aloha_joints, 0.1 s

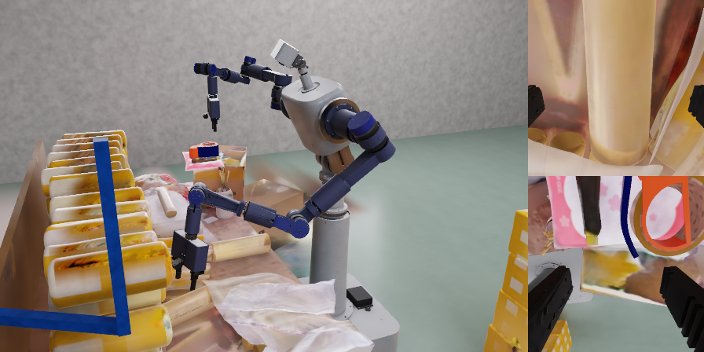R joints 31 10 11 -119 101 106 48, 359 -524 414, -1 0 -100, -13 -99 0, 50. L joints 18 96 -71 -61 -3 100 -40, 678 355 141, 19 8 -98, 35 -94 0, 82. Base. Head -11 60. Camera 866 1665 975, -31 -89 -34, -94 33 0
[0.316, 1.674, -1.231, -1.070, -0.056, 1.752, -0.692, 1.00, 0.536, 0.167, 0.199, -2.075, 1.759, 1.855, 0.830, 0.60, 0.000, 0.000, 0.000, -0.190, 1.046]

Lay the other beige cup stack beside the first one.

[0.316, 1.674, -1.231, -1.061, -0.056, 1.737, -0.692, 1.00, 0.536, 0.167, 0.199, -2.075, 1.759, 1.855, 0.830, 0.61, 0.000, 0.000, 0.001, -0.191, 1.046]
